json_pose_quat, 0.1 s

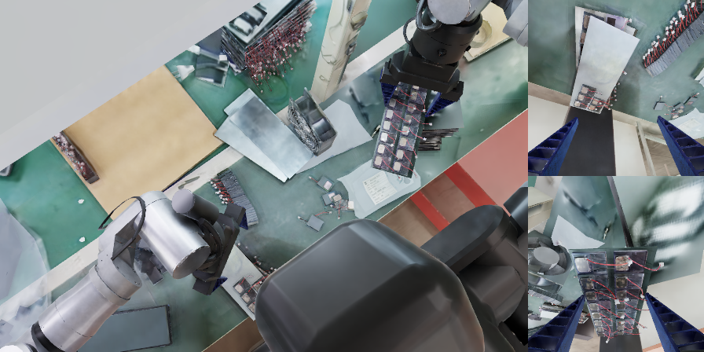R 256 -400 203, -16 20 -97, -79 -62 0, 80. L 231 35 140, -16 -18 -97, 52 -85 7, 103. Camera 148 22 1119, 17 -12 -98, -59 -81 0
{"right": {"position": [0.256, -0.400, 0.203], "rotation": [0.057, -0.892, 0.433, 0.118], "gripper": 0.080}, "left": {"position": [0.231, 0.035, 0.140], "rotation": [0.067, 0.956, 0.267, -0.103], "gripper": 0.103}}

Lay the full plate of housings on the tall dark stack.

{"right": {"position": [0.269, -0.426, 0.204], "rotation": [0.051, -0.910, 0.394, 0.120], "gripper": 0.069}, "left": {"position": [0.221, 0.041, 0.124], "rotation": [0.062, 0.967, 0.221, -0.106]}}
